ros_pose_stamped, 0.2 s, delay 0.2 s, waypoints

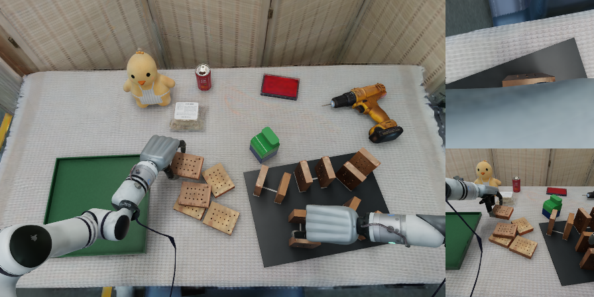R 310 -241 121, -26 7 -96, 20 98 1, 82, tips -23 78 140, -28 147 150, -37 81 95, -41 87 70, -53 92 57. L 526 110 74, -6 -39 -92, 97 -23 3, 66, tips 0 82 134, 13 140 149, 23 82 97, 37 84 82, 59 86 88. Camera 197 -27 902, 41 1 -91, -3 -100 -2
right_pose: {position: {x: 0.3096, y: -0.2410, z: 0.1212}, orientation: {x: -0.099, y: -0.986, z: -0.020, w: 0.132}}
right_gripper: {position: 0.0817}
right_thumb: {thumb_x: -0.0226, thumb_y: 0.0775, thumb_z: 0.1402}
right_index: {index_x: -0.0279, index_y: 0.1465, index_z: 0.1499}
right_middle: {middle_x: -0.0366, middle_y: 0.0810, middle_z: 0.0946}
right_ring: {ring_x: -0.0412, ring_y: 0.0869, ring_z: 0.0703}
right_little: {little_x: -0.0534, little_y: 0.0915, little_z: 0.0574}
left_pose: {position: {x: 0.5262, y: 0.1097, z: 0.0737}, orientation: {x: 0.770, y: 0.605, z: -0.148, w: 0.137}}
left_gripper: {position: 0.0660}
left_thumb: {thumb_x: -0.0002, thumb_y: 0.0825, thumb_z: 0.1341}
left_index: {index_x: 0.0134, index_y: 0.1400, index_z: 0.1486}
left_middle: {middle_x: 0.0227, middle_y: 0.0818, middle_z: 0.0969}
left_ring: {ring_x: 0.0370, ring_y: 0.0839, ring_z: 0.0820}
left_little: {little_x: 0.0592, little_y: 0.0855, little_z: 0.0876}

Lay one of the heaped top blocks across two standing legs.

right_pose: {position: {x: 0.3285, y: -0.2815, z: 0.1412}, orientation: {x: -0.210, y: -0.967, z: -0.041, w: 0.139}}
right_gripper: {position: 0.0874}
right_thumb: {thumb_x: -0.0226, thumb_y: 0.0776, thumb_z: 0.1402}
right_index: {index_x: -0.0280, index_y: 0.1465, index_z: 0.1499}
left_pose: {position: {x: 0.5154, y: 0.0800, z: 0.1137}, orientation: {x: 0.764, y: 0.614, z: -0.121, w: 0.160}}
left_gripper: {position: 0.0215}
left_index: {index_x: 0.0134, index_y: 0.1401, index_z: 0.1486}
